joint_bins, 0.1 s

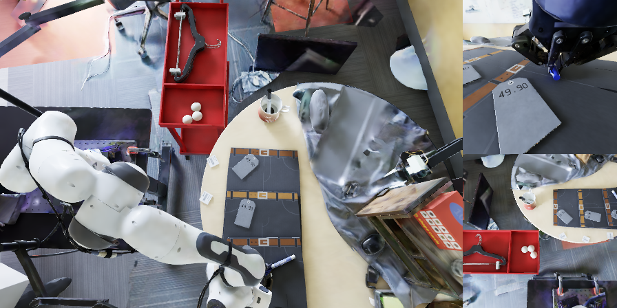R joints -30 58 -3 -79 58 145 -102, 703 -363 36, 53 22 -82, 38 -93 0, 14. Camera 559 -212 1197, 0 24 -97, 100 0 0

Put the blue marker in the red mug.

128 126 127 126 128 127 128 1
